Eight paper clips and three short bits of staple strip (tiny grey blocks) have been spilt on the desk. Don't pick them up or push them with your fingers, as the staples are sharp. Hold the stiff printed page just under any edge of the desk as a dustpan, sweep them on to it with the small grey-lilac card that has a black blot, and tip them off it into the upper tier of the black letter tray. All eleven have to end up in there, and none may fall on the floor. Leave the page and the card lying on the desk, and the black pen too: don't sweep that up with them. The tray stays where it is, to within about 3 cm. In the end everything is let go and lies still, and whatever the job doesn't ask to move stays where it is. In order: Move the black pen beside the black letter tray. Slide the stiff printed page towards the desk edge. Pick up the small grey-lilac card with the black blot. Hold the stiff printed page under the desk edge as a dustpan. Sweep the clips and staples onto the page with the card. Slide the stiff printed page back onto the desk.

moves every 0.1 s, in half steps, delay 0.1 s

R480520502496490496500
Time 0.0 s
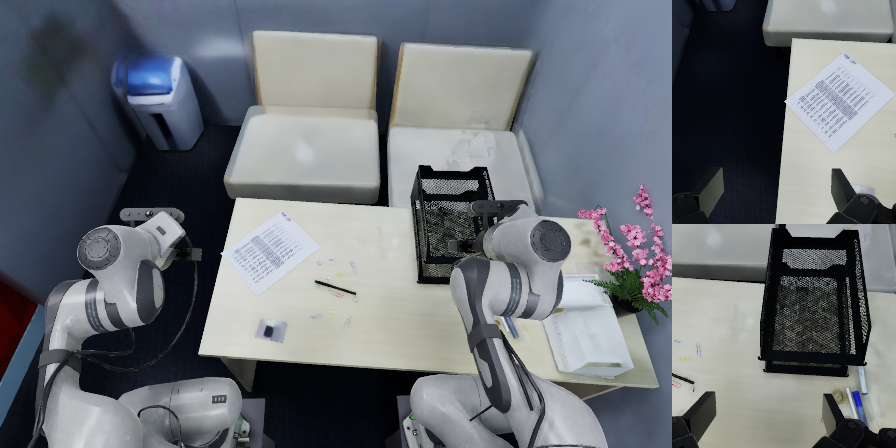C557 R586721376499587548600500501088e574676226 L404725370499589546600500502088e428677222

R458542506493480495500
R427572514489468493500
R416586519487460491500
R405594518483456490500
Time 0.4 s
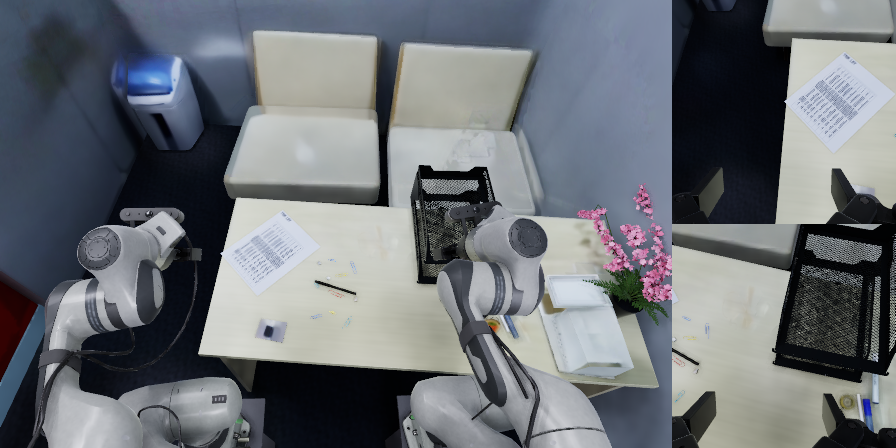C557 R575732377496591542598496520088e579673230 L404725370499589546600500502088e428677222

R408592520485456490500
R408590520485456490500
R408592520485456490500
R406592520485456490500
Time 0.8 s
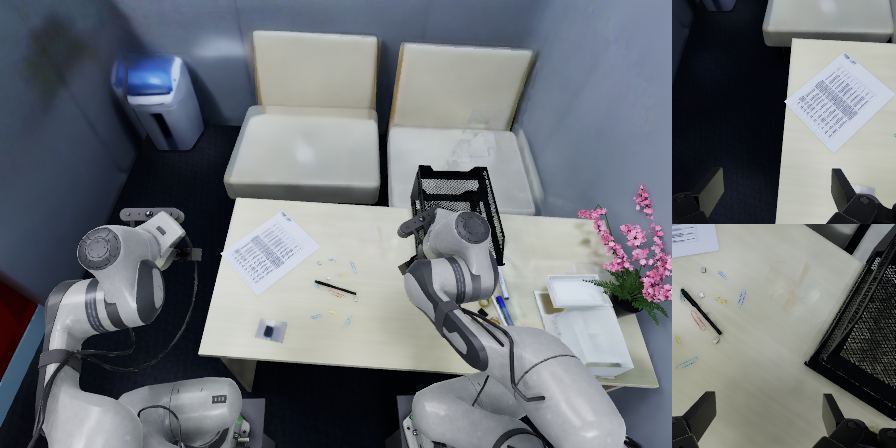C557 R556752380492596528585492552088e585660249 L404725370499589546600500502088e428677222

R406590522485456490500
R408592520485456490500
R408590520485456488500
R406592520483456488500
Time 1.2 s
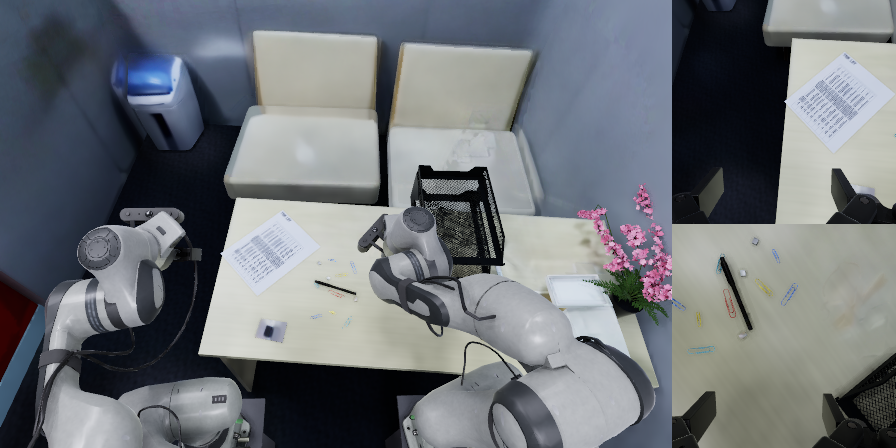C557 R536772382493599514561493579088e579651277 L404725370499589546600500502088e428677222

R406590522483456490500
R420596521485464492500
R435600517489470493500
R465584510496484496500
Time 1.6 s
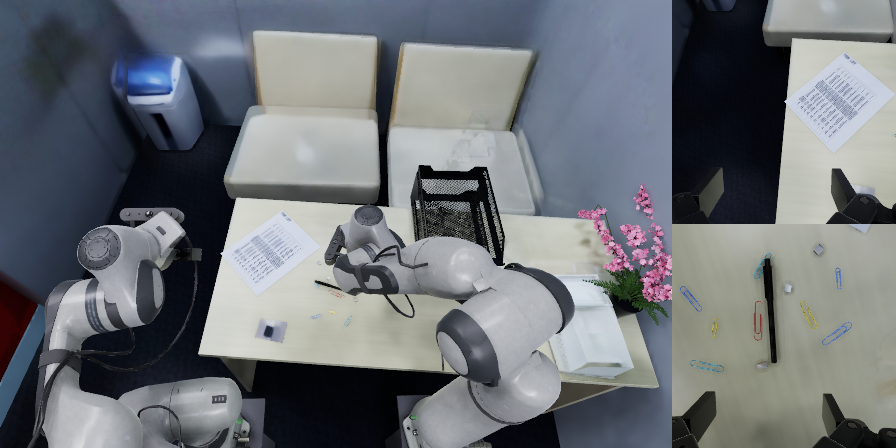C557 R518792385499600501535499594088e564652304 L404725370499589546600500502088e428677222

R487562507
R502524504
R500504500
R498496502
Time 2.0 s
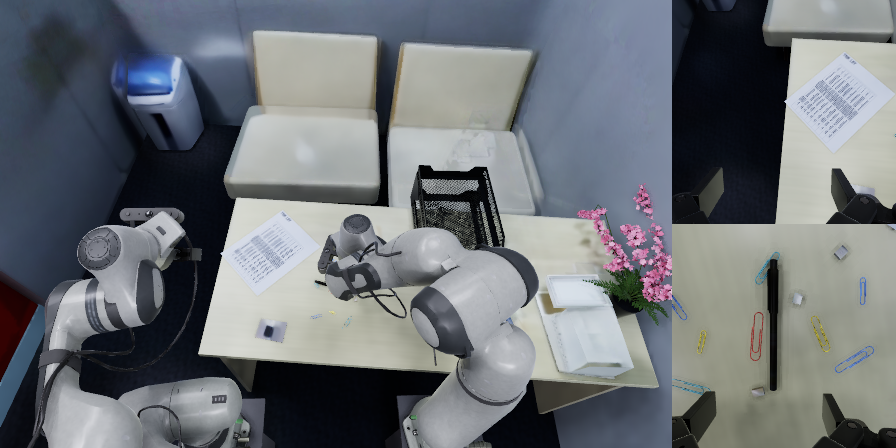C557 R515803386500600500531500595088e557656314 L404725370499589546600500502088e428677222

hold
hold
hold
R500518500498498500475
R500536498498498500475
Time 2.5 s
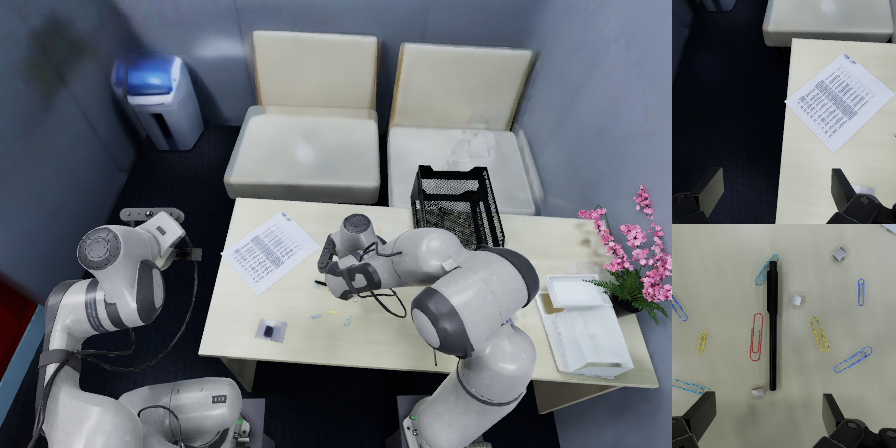C557 R515803386500600500530500595087e557656315 L404725370499589546600500502088e428677222

R500548500500498500460
R498546502500498500462
R500536500500500500463
R498530502500500500473
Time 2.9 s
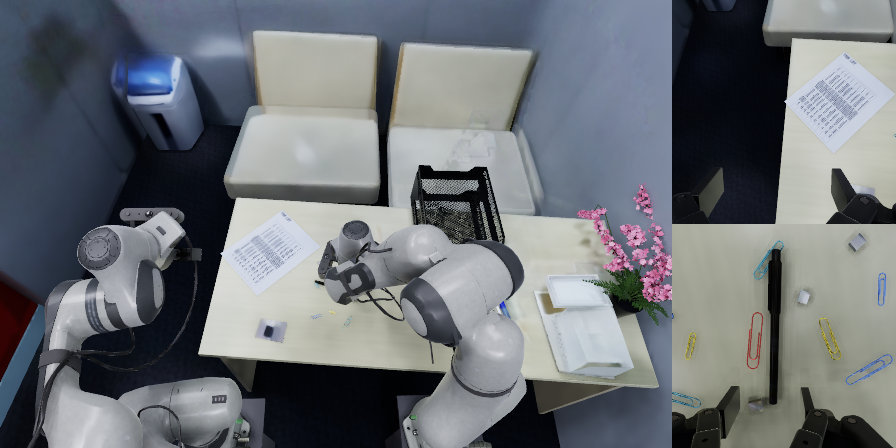C557 R515812386500600499529501596050e553659320 L404725370499589546600500502088e428677222

R498526502502500500483
R498524502500500500493
R500514502
R500504502
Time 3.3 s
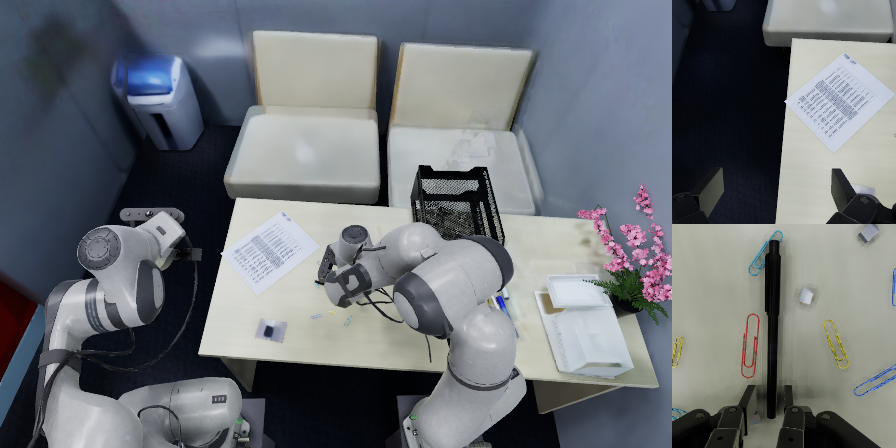C557 R515817386501600499529501596027e551662323 L404725370499589546600500502088e428677222

R498496502502500502474
R500498500502500502474
R502500500500500500477
R502500500500500500488
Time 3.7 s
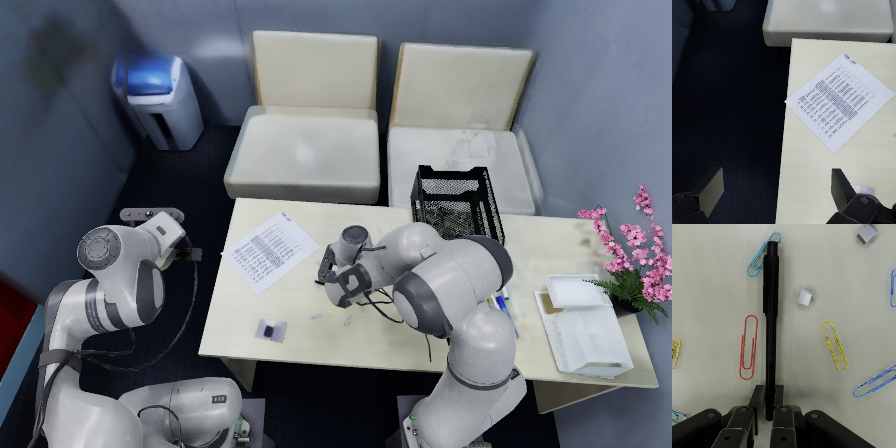C557 R515817386500600500529500596011e551662324 L404725370499589546600500502088e428677222

R500500500500500500491
R498500500500500500491
R498500500500500500491
hold
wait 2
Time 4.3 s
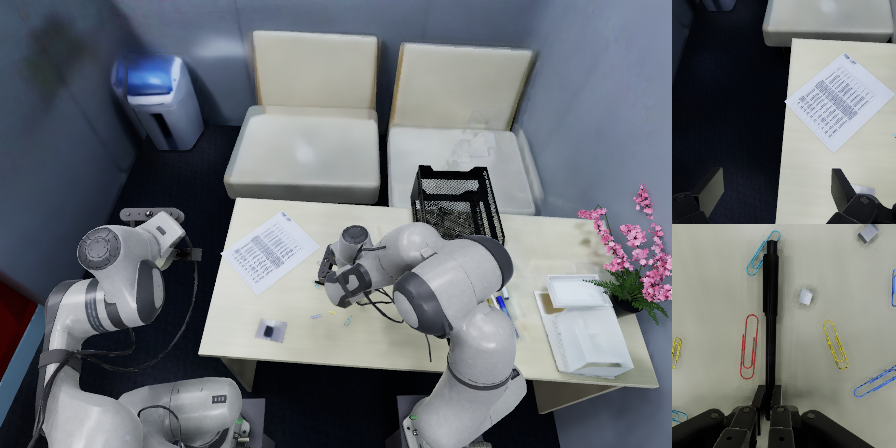C557 R515817386500600499529501596009e551661323 L404725370499589546600500502088e427677222

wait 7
R502474502 L519518508496506496500
R502446502 L538536516491512495500
R512432521500498500492 L563564529483522492500
R524440538500496500492 L576574538481528488500
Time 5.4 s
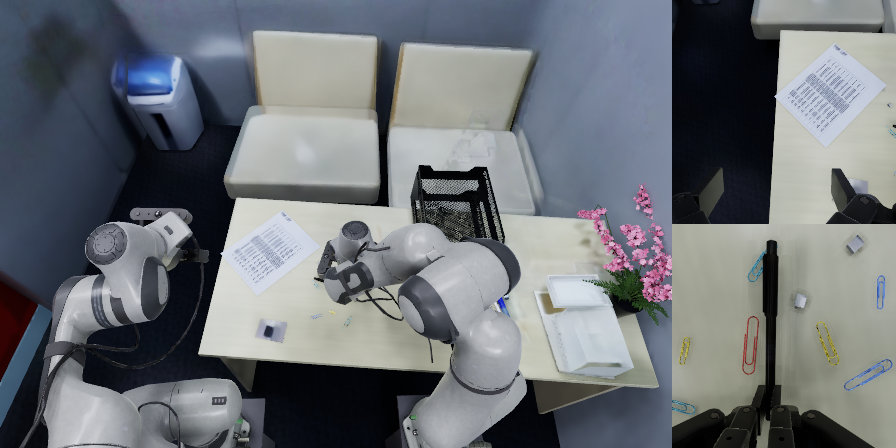C557 R515810387500600500529500596009e553660321 L410730371504591541600498495088e424673226

R542476574500492498492 L585582541478530486500
R548496595500490498492 L585580543480528486500
R552508611498490500492 L587580541478528486500
R554508613498488500492 L585580541478530486500
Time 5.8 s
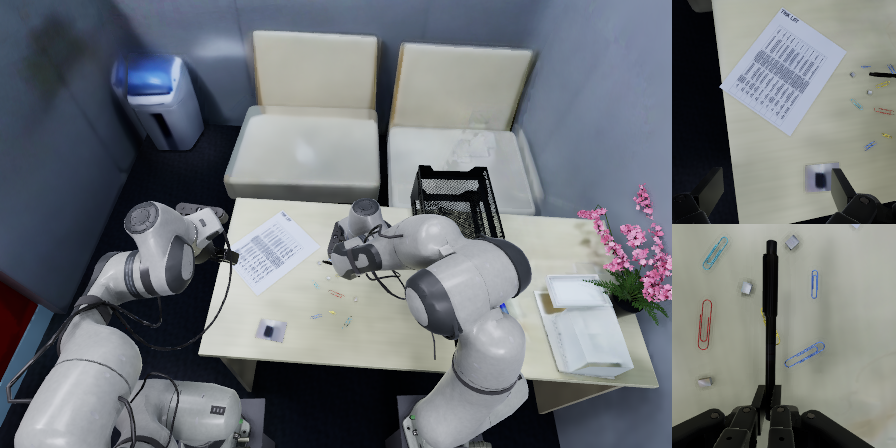C557 R523805403501600500524500597009e557660323 L428748378519595524596487475088e415659246

R552502613498488500492 L585580543479530488500
R550502611500488500492 L585580543478530486500
R550504611500490500492 L587582541478530486500
R552506611498490500492 L583580543478528486500
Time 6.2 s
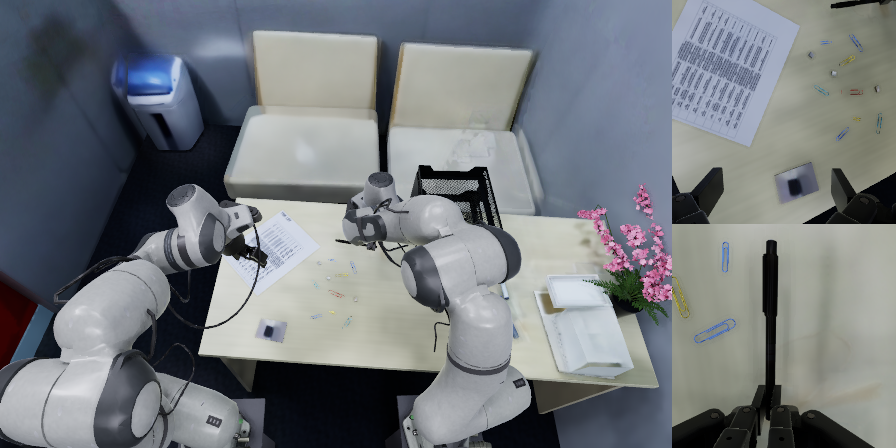C557 R535806427501600500516500599009e558668336 L446766386531595502587473458088e415650277

R552504611498488500492 L585578541478528486500
R550502613498488500492 L587580541478530486500
R540508592498492502492 L585582541478530486500
R530514571498494502492 L587580543478530486500
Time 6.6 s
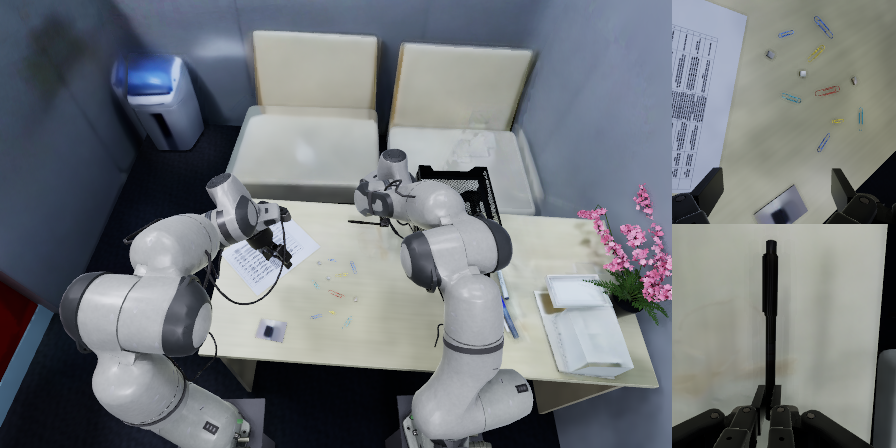C557 R546807450501600500508500600009e561680349 L463783393537591480573458446088e427654309

R514532537 L583578541479528488500
R504546516 L576578538479526488500
R498542502 L547574525487516491500
R500530504 L522568516494506497500
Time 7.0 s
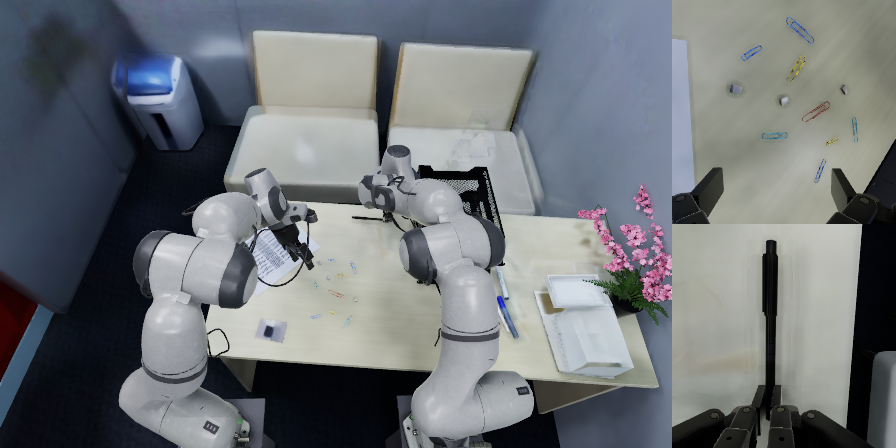C557 R549815457500600499506501600009e562688355 L480801400538583460558444440088e439669333

R500508502 L502552504
L504544502
L502530502
L500514502
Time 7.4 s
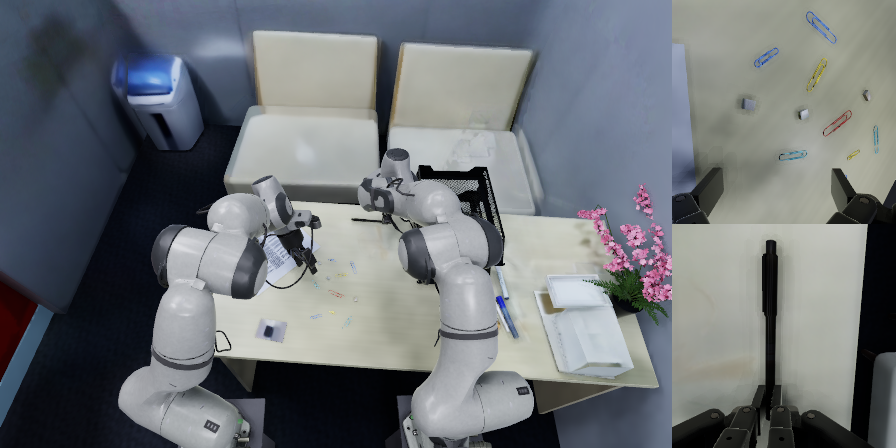C557 R549817457500600499506501600009e562690356 L481812401538582458556443440088e441676340

L502502502
L502506500
L502510498
L502510502
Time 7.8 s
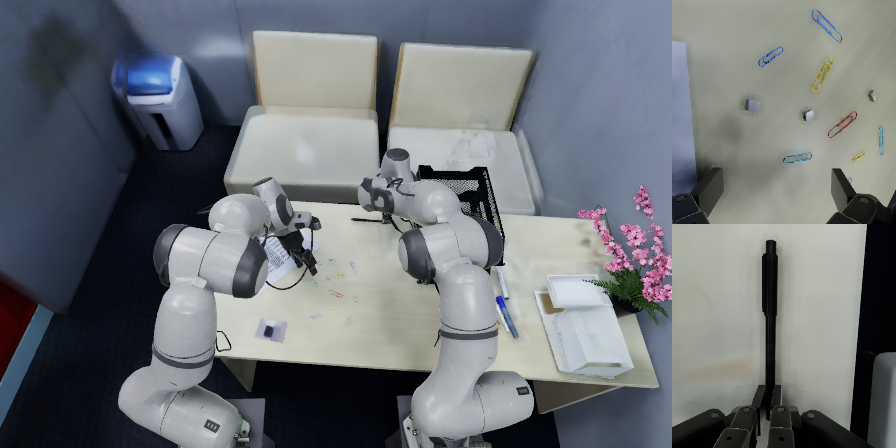C557 R549817457500600499506501600009e562690356 L481813401538582458556443440088e442677341

L502506502
hold
hold
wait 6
R500500500500498500521 L494500503
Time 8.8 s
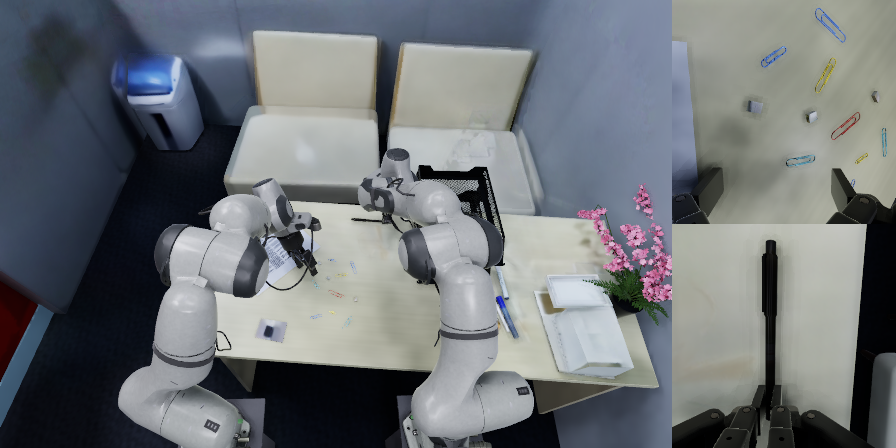C557 R549817457500600499506501600009e562690356 L481814401538582458556443440088e441678342

R500500500500498500521 L488500503
R502500500500500500520 L481500508
R502500500500500498510 L475500511
R500472500 L471500513
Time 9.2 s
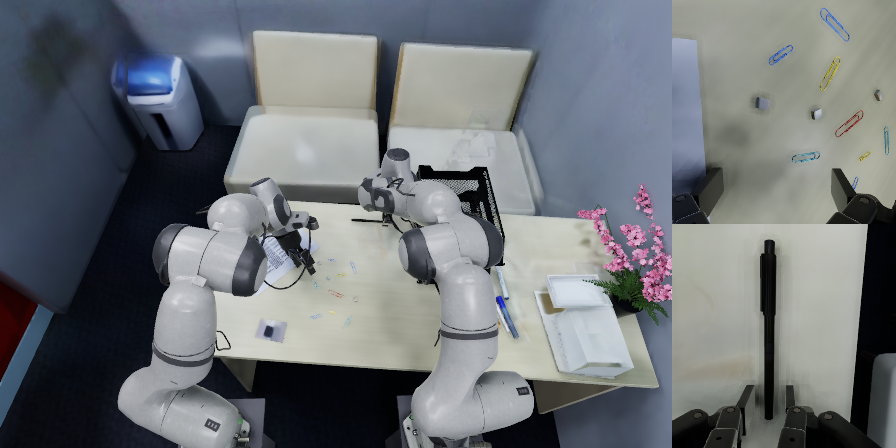C557 R549817457500600499505501600030e562689356 L479814403539582458556443440088e441678342

R500442500 L469500513
R496424480 L469502513
R494430460 L469502515
R481466420500502500506 L473502513
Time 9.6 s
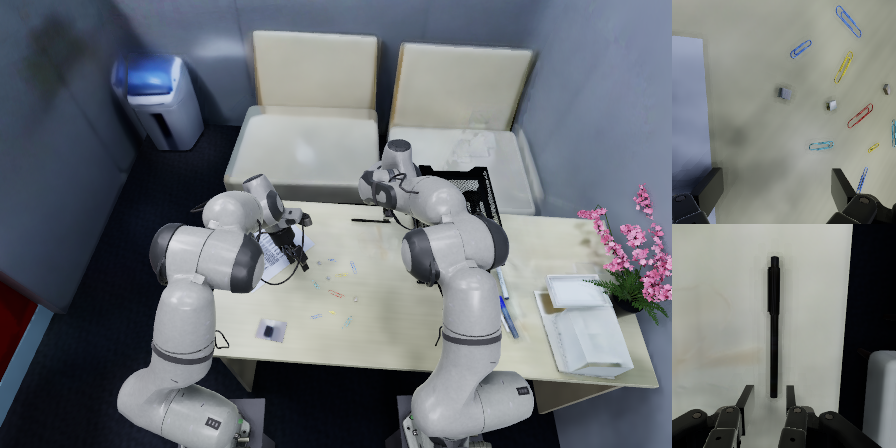C557 R548806455500600499505501600030e562683351 L473814406539582458556443440088e439679344

R475486394502502500506 L475500511
R470498372502502500510 L487492505
R472494372502502500506 L494482501
R473492374500502500510 L502478496
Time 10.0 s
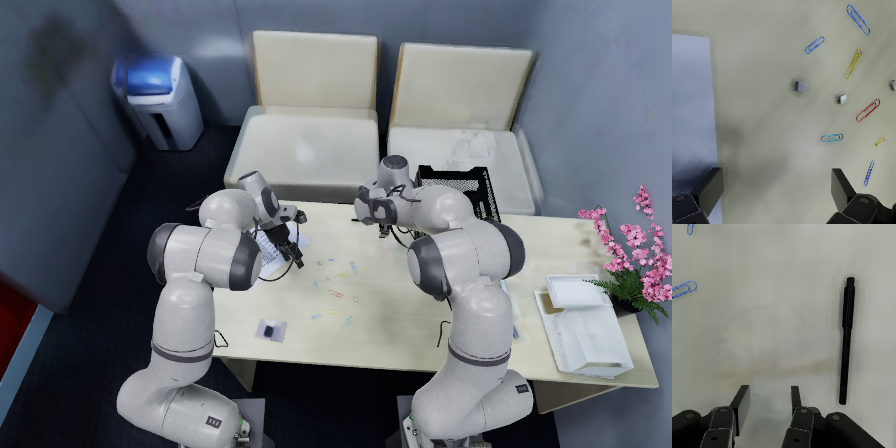C557 R542803433500600499507501600040e562669338 L470813408539582458556443440088e437680344

R472494372500502498505 L500478496
R470494372502504498509 L497490494
R468492373502504500505 L498496496
R466492373502502500511 L498498496
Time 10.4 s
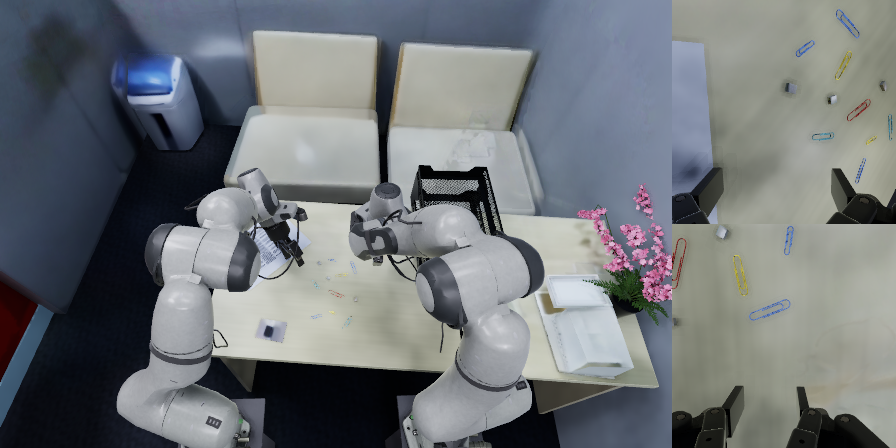C557 R536802407500600499509501600050e562659323 L470810408539582458556443440088e437678343

R463494377500502500506
R445498383500502500511
R436498388500504500506
R417500402502504500509
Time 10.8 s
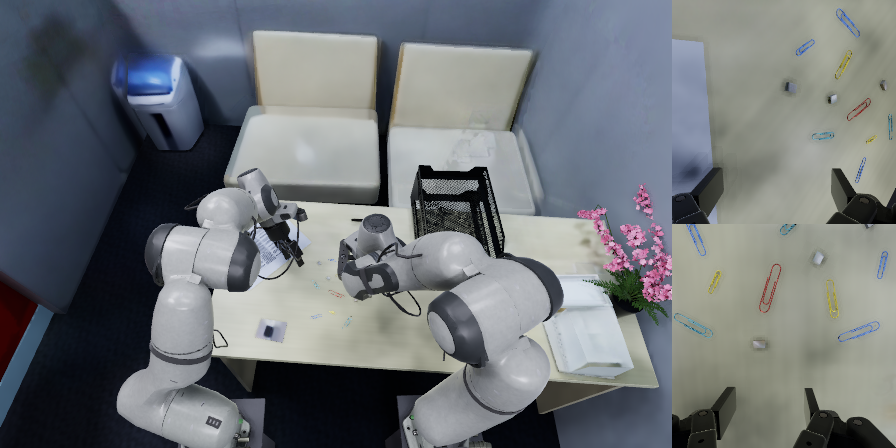C557 R526801381501600499510501599063e563653308 L470810408539582458556443440088e437678343

R408502411502502500505
R394504431500502502508
R387506444498504500505
R377510463498504500507
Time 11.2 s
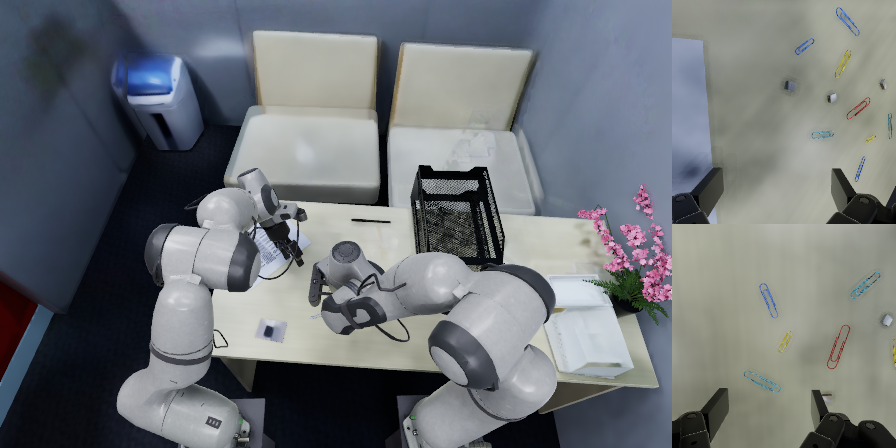C557 R506801363500600500512500599073e559652303 L470810408539582458556443440088e437678343

R374514471
R376512483500502500507
R376510485
R374512485500502498507
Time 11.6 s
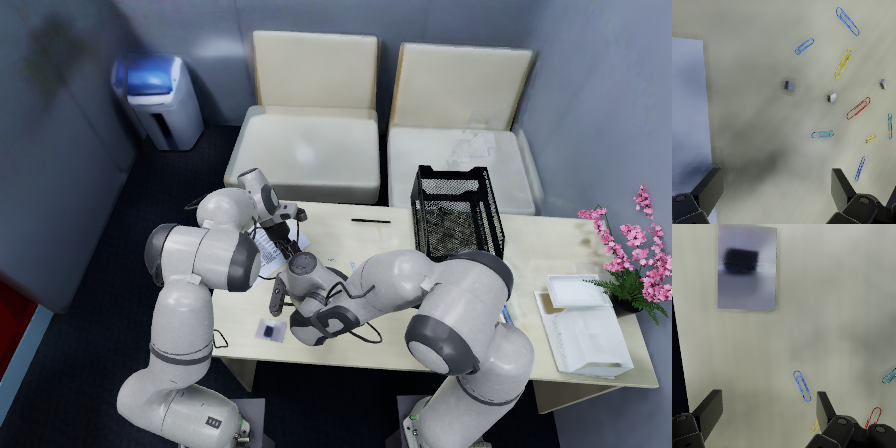C557 R479803357499600500513501599082e549657310 L470810407539582458556443440088e437678343

R376516485
R402536490500502498506
R431556495
R470564501
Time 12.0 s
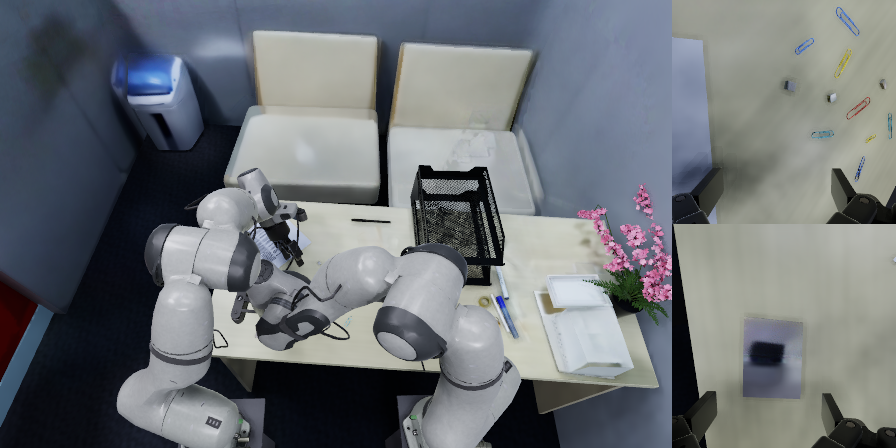C557 R456809353500600499515501599088e537665317 L470810407539582458556443440088e437678343

R486556503
R498526504
R498506504
R498496504
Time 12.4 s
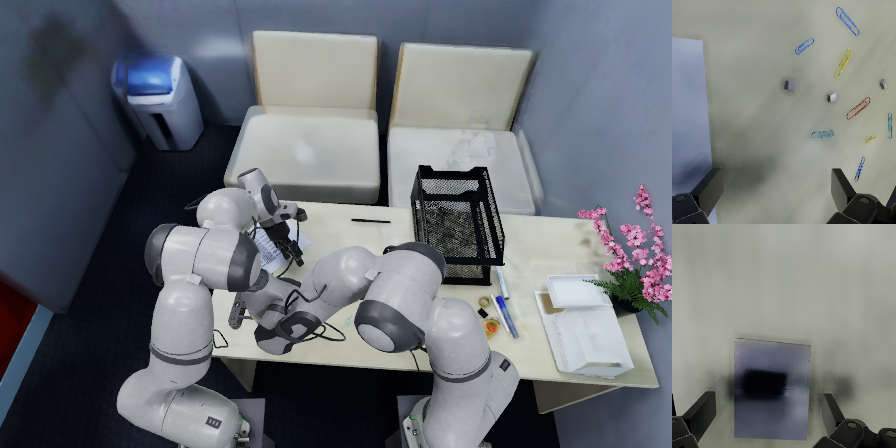C557 R453818353500600499515501599089e531671322 L470810407539582458556443440088e437678343

hold
hold
hold
hold
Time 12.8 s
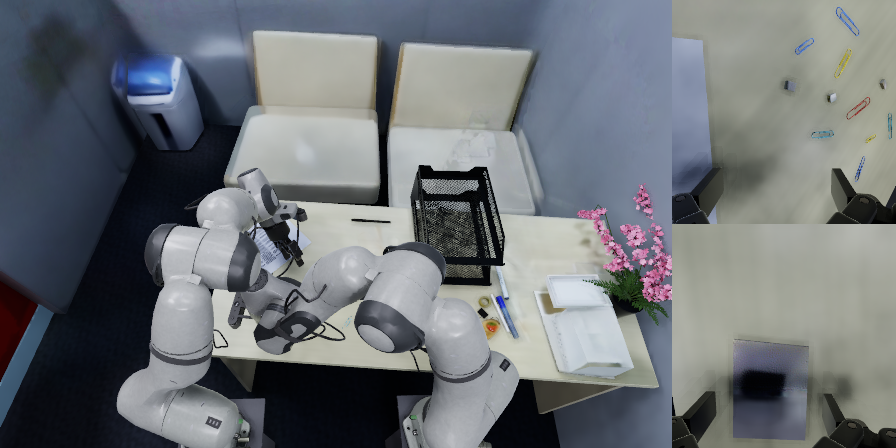C557 R453818353500600499515501599089e530671322 L470810407539582458556443440088e437678343

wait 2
R498510500500502500492 L490478501500498496500
R494520501502502498492 L480458504499494492500
R494518501502502500494 L445462510494484481493
R494508501 L415486515491476473493
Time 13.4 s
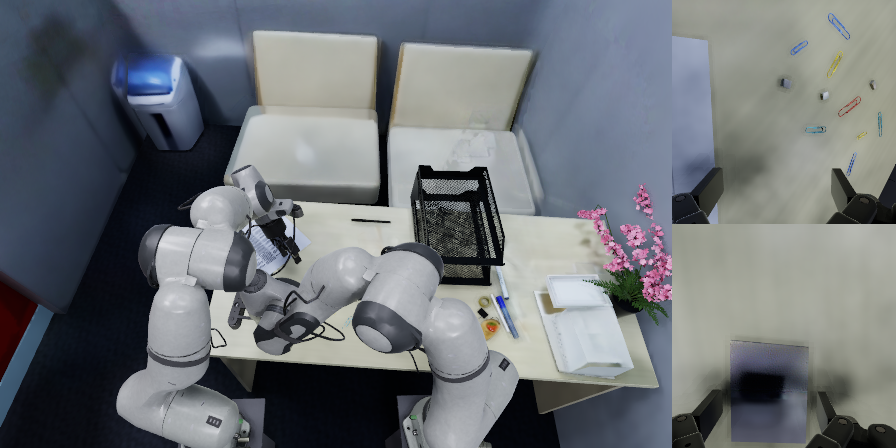C557 R453820353501600500516500599080e530672322 L467804408543580458556440443087e433677342

R500498502500500502465 L385508520488468463487
R502500500500500500465 L382504527488464459492
R502502498498500500469 L381498531487464457486
R502504500498500500479 L379500531488464459492
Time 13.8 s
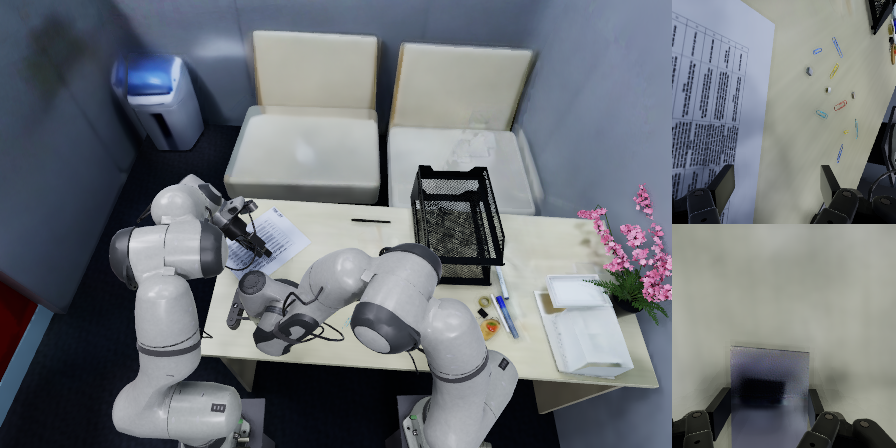C557 R452820353500600500516499599065e529672322 L443804412571562466550422463072e417682347

R502506502498500500483 L379500531488464459487
R502506500500500500483 L379500533488464459493
R502506500500500500483 L377498533488464459487
R502506500 L375500533488464459492
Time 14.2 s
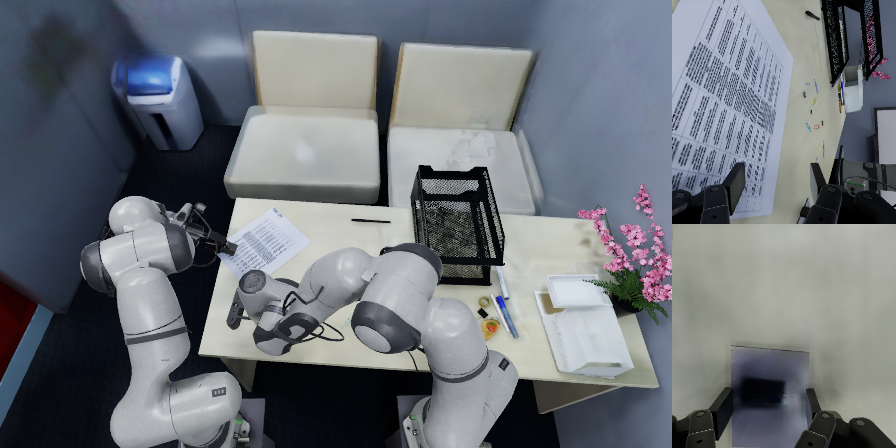C557 R452820354500600500516500599063e529672322 L416803417593535485532407483056e394697352

R502506500 L381512531488466461488
R502506500 L389524530490468463494
R502506500 L420554525493474471493
R502506500 L444574518494482479500
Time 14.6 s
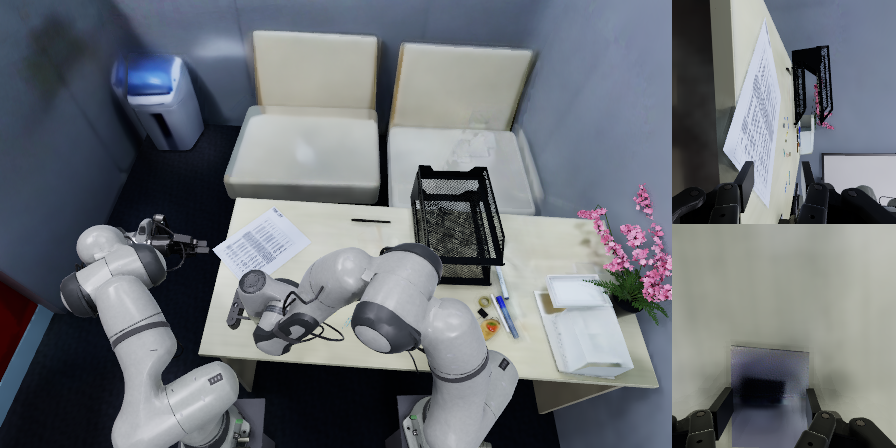C557 R452820354500600500516500599063e529672322 L391807422599508507508400497043e375720349

R502506500 L494560517497490488500
R502506500 L526534519499494492500
R502506500 L552508517
R502506500 L558500516
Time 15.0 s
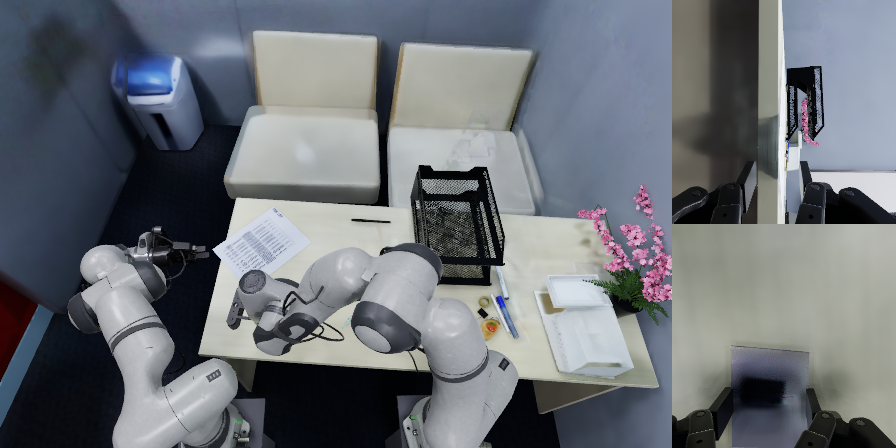C557 R452820354500600500516500599063e529672322 L391818424599500514499400501040e371735347

R502506500 L553498510
R502506500 L545500509
R502506500 L523502504
R502506500 L504502502
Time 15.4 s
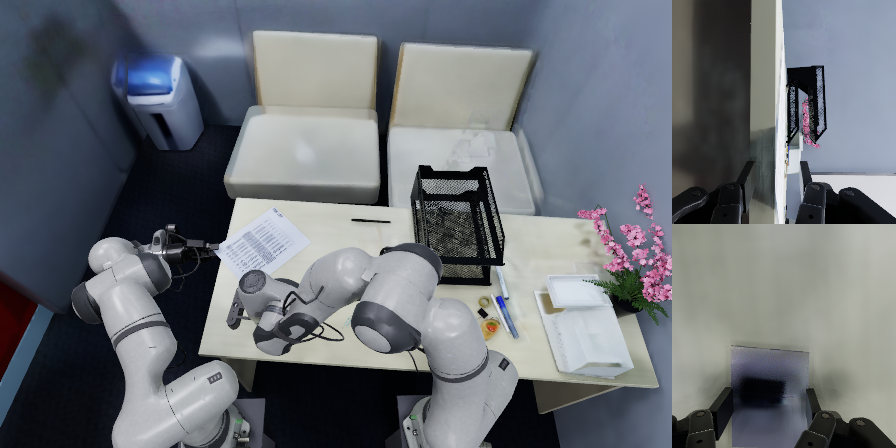C557 R452820354500600500516500599063e529672322 L402818426599500514500400501040e374730350

R502506500 L494498503
R502506500 L496498502
R502506500
R502506500
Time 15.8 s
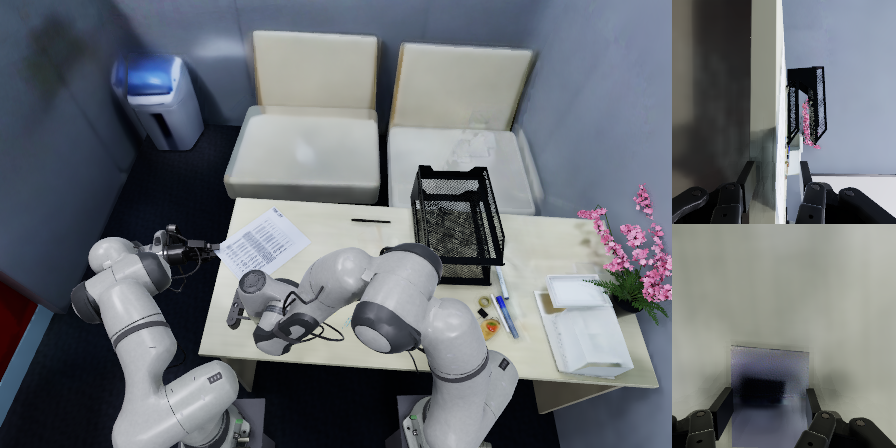C557 R452820354500600500516500599063e529672322 L402818426599500515500400500040e374729350

R502506500
R502506500
R502506500
R502506500
R502506500
R502506500
R502506500
R508482497 L500500500500500500460
R512458495 L500500500500500500460
R538454480500496500490 L500500500500500500464
